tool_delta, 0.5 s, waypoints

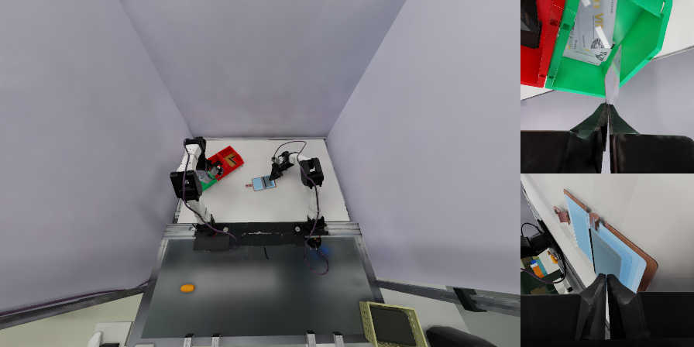R 77 928 514, -79 58 -19, 56 82 13, 0. L -403 803 516, -19 98 -6, -32 -12 -94, 2. Camera 954, 0 86 51, 100 0 0

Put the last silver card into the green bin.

R494528509490498500500 L510490561500500499498
